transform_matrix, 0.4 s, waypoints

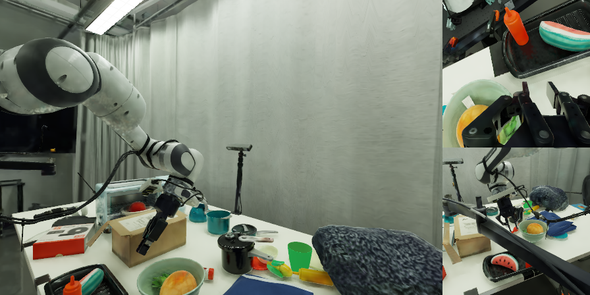R 481 183 114, -65 -9 -76, 25 91 -32, 32. Camera 192 -406 429, 72 69 -3, 69 -72 1
matrix: -0.721 0.245 -0.648 0.481 0.395 0.914 -0.094 0.183 0.569 -0.324 -0.756 0.114; gripper: 0.032

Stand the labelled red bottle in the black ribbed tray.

matrix: -0.740 0.582 -0.338 0.564 0.655 0.737 -0.166 0.172 0.152 -0.344 -0.927 0.102
